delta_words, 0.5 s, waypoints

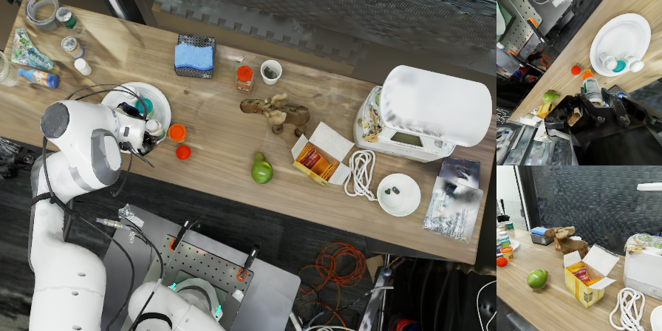R -251 1122 265, 30 94 16, -49 0 87, 41. Camera 1317, 0 99 16, 100 0 0

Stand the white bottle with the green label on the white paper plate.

R left 106 down 5 away 61 cw 4 close 40
